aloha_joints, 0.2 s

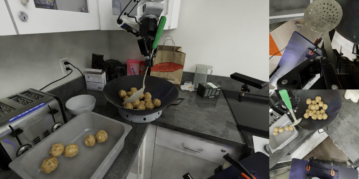R joints 21 8 -18 -103 12 86 150, 484 82 345, -40 17 -90, 42 -84 -34, 17. Camera 47 362 492, 80 -39 -46, -44 -90 1
[0.366, 0.143, -0.321, -1.790, 0.217, 1.506, 2.610, 0.19]

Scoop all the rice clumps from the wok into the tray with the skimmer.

[0.364, 0.169, -0.346, -1.791, 0.111, 1.549, 2.646, 0.00]
